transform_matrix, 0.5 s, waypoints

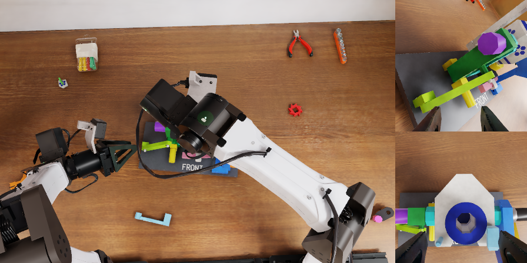R 322 14 242, 51 -8 -86, -14 -99 1, 61. L 310 192 100, 42 -84 -33, -52 -52 68, 34. Camera 33 35 906, 36 -2 -93, -4 -100 1
right matrix: 0.850 -0.138 0.509 0.322 -0.114 -0.990 -0.079 0.014 0.515 0.009 -0.857 0.242; gripper: 0.061
left matrix: 0.744 -0.518 0.421 0.310 0.114 -0.523 -0.844 0.192 0.658 0.677 -0.331 0.100; gripper: 0.034

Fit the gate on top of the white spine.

right matrix: 0.845 -0.140 0.516 0.324 -0.113 -0.990 -0.084 0.013 0.523 0.013 -0.852 0.243
left matrix: 0.771 -0.458 0.442 0.310 0.123 -0.574 -0.809 0.191 0.625 0.678 -0.387 0.085; gripper: 0.030
